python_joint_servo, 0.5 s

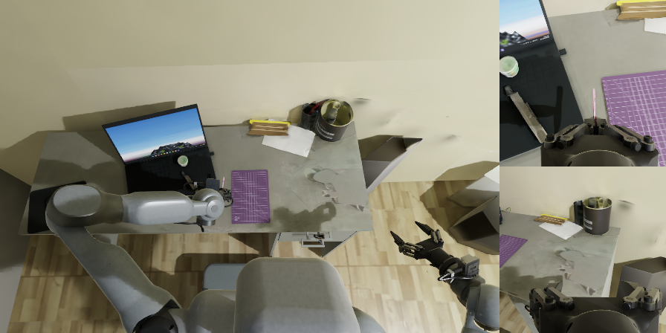R joints 41 -56 -65 123 55 -34 -52, 288 -462 233, 75 29 -60, 35 -94 -2, 89. L joints 131 50 -77 -120 -140 0 -53, 470 131 76, 52 -5 -85, -9 -100 0, 4. Camera 47 17 1242, 41 1 -91, 1 -100 -1
right.servo_j([0.719, -0.972, -1.131, 2.148, 0.965, -0.589, -0.902])
right.gripper.move(0.089)
left.servo_j([2.292, 0.869, -1.336, -2.086, -2.450, 0.004, -0.926])
left.gripper.move(0.004)

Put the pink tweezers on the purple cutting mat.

left.servo_j([2.417, 1.079, -1.429, -2.015, -2.555, -0.208, -1.067])
left.gripper.move(0.000)
